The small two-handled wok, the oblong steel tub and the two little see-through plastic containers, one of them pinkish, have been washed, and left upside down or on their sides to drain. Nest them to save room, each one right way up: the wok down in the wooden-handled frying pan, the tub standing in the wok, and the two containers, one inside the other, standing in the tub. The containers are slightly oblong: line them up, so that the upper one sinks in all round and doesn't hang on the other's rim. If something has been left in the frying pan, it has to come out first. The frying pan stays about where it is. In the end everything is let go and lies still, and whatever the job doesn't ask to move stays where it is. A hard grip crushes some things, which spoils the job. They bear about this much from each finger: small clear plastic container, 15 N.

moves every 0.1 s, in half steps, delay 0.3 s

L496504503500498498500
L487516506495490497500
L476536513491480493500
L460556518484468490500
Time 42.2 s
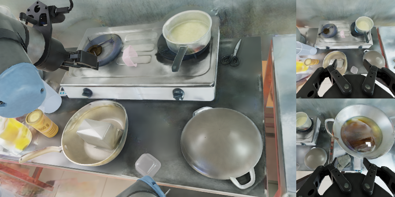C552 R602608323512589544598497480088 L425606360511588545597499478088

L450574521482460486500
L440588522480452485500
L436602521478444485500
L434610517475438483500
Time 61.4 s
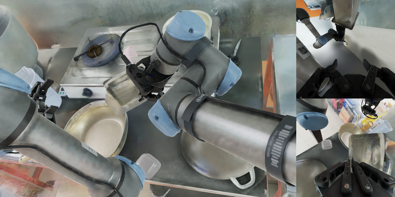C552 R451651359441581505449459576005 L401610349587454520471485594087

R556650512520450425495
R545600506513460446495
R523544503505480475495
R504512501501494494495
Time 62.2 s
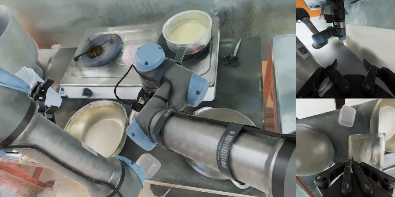C552 R461682363488599507413486546005 L401610349587454520471485594087

R500520500498500498495
R502554500495500493495
R504568499495500493495
R502544500497500494495
R502514500
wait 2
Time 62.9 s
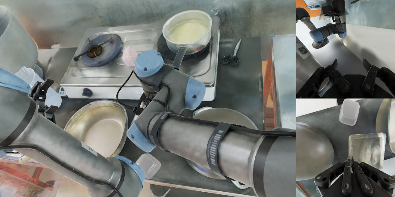C552 R462691363492600505412490547005 L401610349587454520471485594087

hold
R500502500500500500517
R500502500500500500517
R500500500500500500517
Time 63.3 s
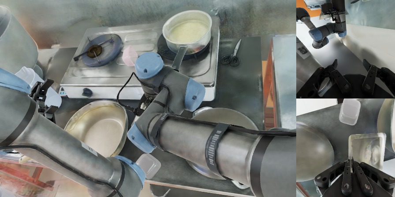C552 R462692363492600505412491546005 L401610349587454520471485594087

R502500500500500500505
hold
hold
hold
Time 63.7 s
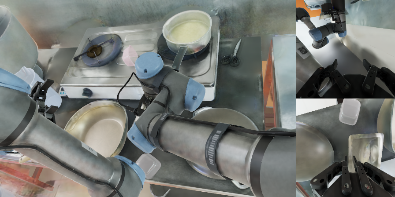C552 R462692363492600505412491546022 L401610349587454520471485594087

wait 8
R502472500
R506420497
R507398495
R504432497
R502480498
hold
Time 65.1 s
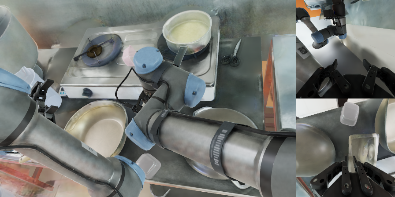C552 R462684362492600505412491546022 L401610349587454520471485594087

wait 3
R502502502500498500500
R511506507500490500500
R524514513502482498500
R539522517503472495500
R549528521505466495500
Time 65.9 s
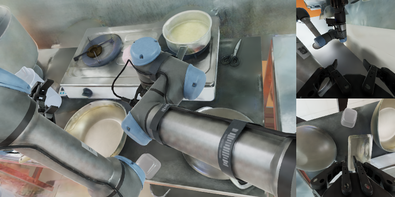C552 R463678362492600505412491546022 L401610349587454520471485594087

R558532524505458495500
R564532528507454495500
R570534525507452493500
R572534522507452493500
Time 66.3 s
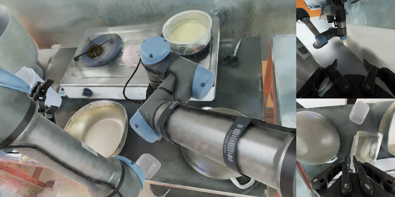C552 R470682365493600506404492528022 L401610349587454520471485594087

R569532521505452493500
R565528519505454493500
R561524516503460494500
R552522511503468494500
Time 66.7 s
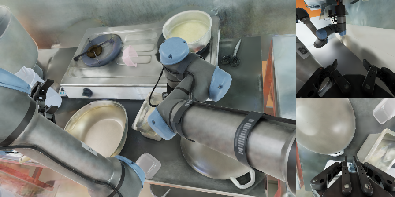C552 R481687369495600508400494502022 L401610349587454520471485594087

R540516509503476495500
R523510505502484498500
R510504503500492500500
hold
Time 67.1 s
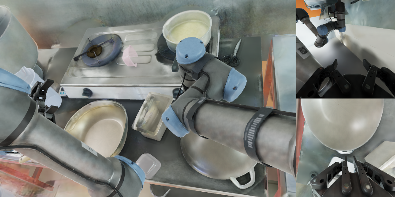C552 R493693372497599509404499474022 L401610349587454520471485594087

hold
hold
hold
R500500500500500500540
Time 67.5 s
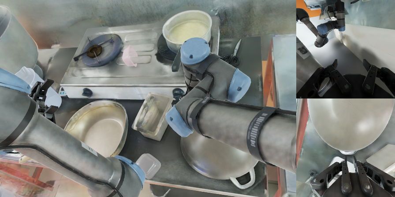C552 R495693373496599510405500469022 L401610349587454520471485594087

R500500500500500500540
R500500500500500498540
R500500500500500498540
R500500500500500500538
R498502498500500500525
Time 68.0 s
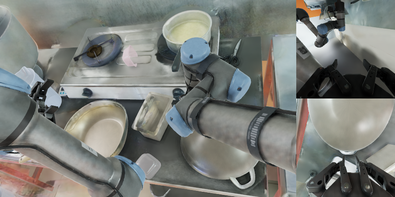C552 R495693373496599510405500469037 L401610349587454520471485594087

R498502498500500500513
hold
hold
hold
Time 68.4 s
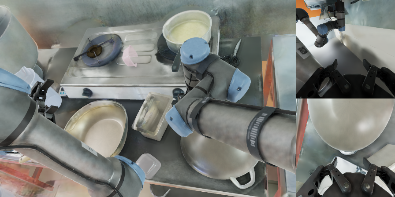C552 R495693373497599510405500469087 L401610349587454520471485594087

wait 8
R501536506
R502604512
R506632511500502500500
R507586505
R504526501
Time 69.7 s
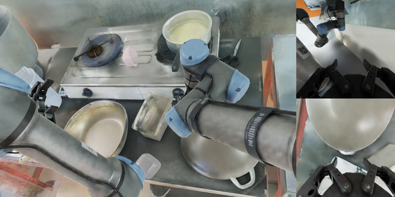C552 R495694373497599510405500469087 L401610349587454520471485594087

hold
hold
hold
hold
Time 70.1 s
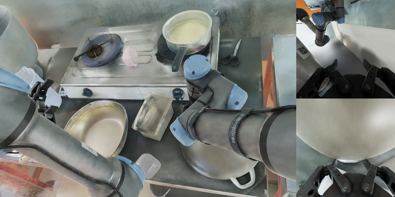C552 R495711375497599510405500469087 L401610349587454520471485594087

R502500500500500500460 L500500500500500500460
R502500500500500500460 L500500500500500500460
R502500500500500500460 L500500500500500500460
R502500500500500500460 L500500500500500500460
R500500500500500500460 L500500500500500500477
R500500500500500500460 L500500500500500500483
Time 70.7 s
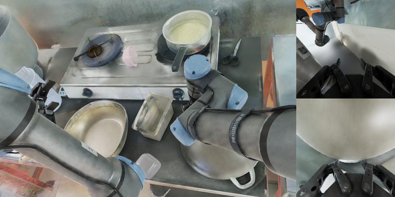C552 R495711375497599510405500469073 L401610349587454520471485594070

hold
hold
hold
hold
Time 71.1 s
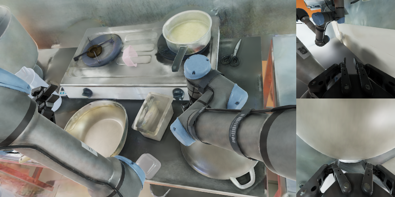C552 R495711375497599510405500469073 L401610349587454520471485594030

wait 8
R498484498506500501490
R493440495523498505490
R488382487544496510490
R489338475559496518490
R497328466562500522490
R507346463554502523490
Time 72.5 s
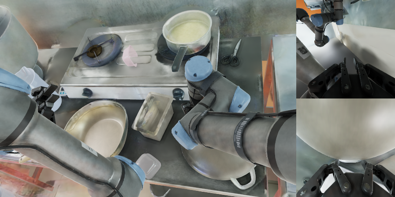C552 R496708374496599514405501469073 L401610349587454520471485594030

R508392473534502515490
R504448485515500508490
R499484496
R498498500
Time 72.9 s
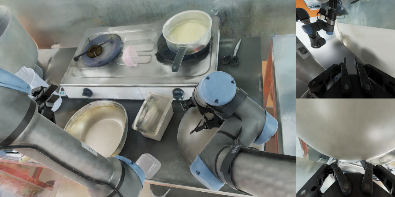C552 R496677368484585551405501469073 L401610349587454520471485594030

hold
hold
hold
hold
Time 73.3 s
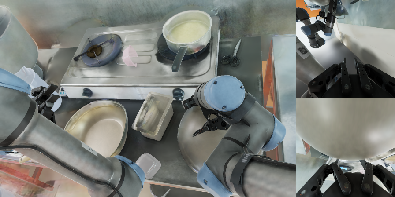C552 R496673367483582554405500469073 L401610349587454520471485594030

R494484489508498501490
R491448463525498503490
R494404426545496508490
R508374400558498514490
R528370393562498522490
R542390407552500525490
R538430438533500520490
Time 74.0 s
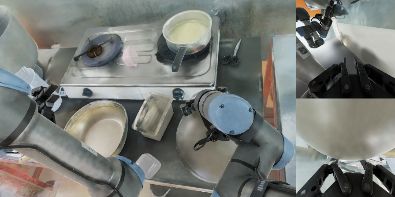C552 R495665361480574565405503468073 L401610349587454520471485594030

R520470471514502510490
R505492493
hold
hold
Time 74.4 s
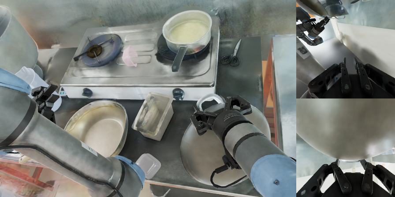C552 R502644344472544585405500468073 L401610349587454520471485594030

hold
L506502501500502500500
L521510503494510501500
L541524506486522502500
L562538510478534503500
L582548509472544504500
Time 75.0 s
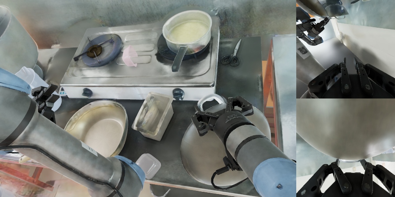C552 R502644344472544585405499469072 L401610349587454520471485594030

L600556505466550505500
L611564497461556507500
L620572490457562512500
L627576481456564518500
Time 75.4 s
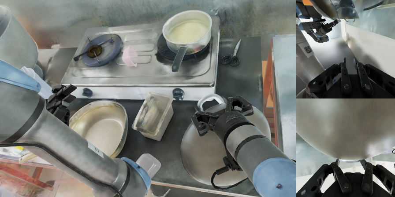C552 R502644344472544585405499469072 L414617351591458506493499600030

L629576470455566522500
L628576460457564524500
L623576453457564526500
L616574446462560529500
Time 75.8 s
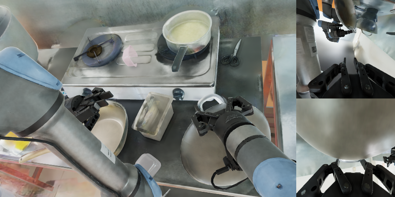C552 R502644344472544585405499469072 L436630348591465480530527592030

L605568443466556531500
L591562441472548530500
L575554445476542528500
L560544451481534523500
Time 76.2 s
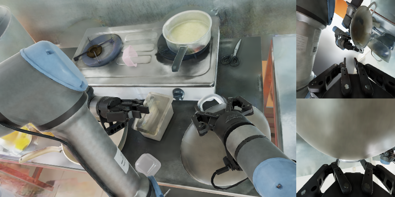C552 R502644344472544585405499469072 L459644340584472453554555563030

L545532462486526518500
L500500500500500500500
hold
L469478526509484489500
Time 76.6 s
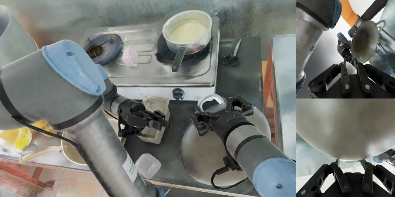C552 R502644344472544585405499469072 L469651332576476440557569545030

hold
hold
hold
hold
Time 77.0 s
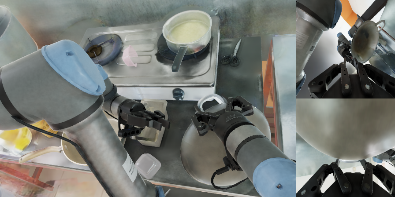C552 R502644344472544585405499469072 L469651333576476440557569545030

L515502492508516511500
L547500475523548533500
L576492463540572553500
L572486468539564549500
L538490483522534527500
L509498495505508507500
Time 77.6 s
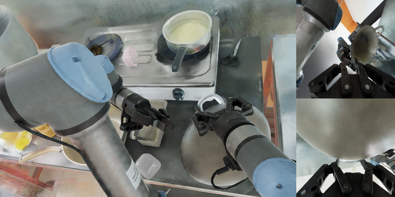C552 R502644344472544585405499469072 L474651330566491425556572541030

hold
hold
hold
hold
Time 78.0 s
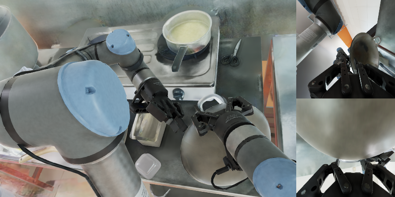C552 R502644344472544585405499469072 L481650327548511413552576539030

L513502480
L535508443
L543508428
L526506452
L506502485
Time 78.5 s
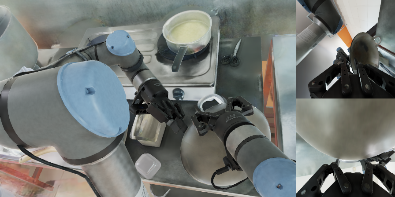C552 R502644344472544585405499469072 L482650325549511413552576539030

hold
hold
hold
hold
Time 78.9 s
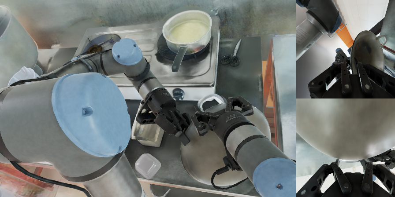C552 R502644344472544585405499469072 L487651317549511413552576539030

L500500500500502502470
L500500500500502502470
L500500500500502500471
L500498500500500500488
L500498500500500500489
L500498500500500500489
